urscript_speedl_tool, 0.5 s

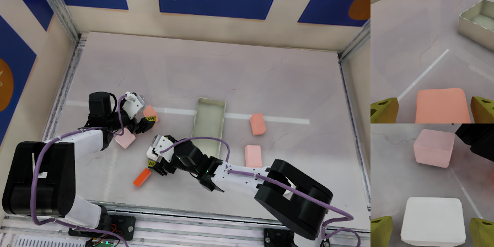R -90 769 212, -79 50 36, 42 1 91, 69. L -123 737 356, 70 48 53, 59 3 -81, 68. Camera 802, 1 92 39, 100 -1 0

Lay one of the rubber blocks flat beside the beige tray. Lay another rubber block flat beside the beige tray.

speedl(in_tool([-0.001, -0.002, 0.001, 0.00, 0.00, 0.00]), a=5) # right
rq_move(68) # right
speedl(in_tool([-0.001, 0.001, 0.000, 0.01, -0.01, 0.00]), a=5) # left
rq_move(68) # left
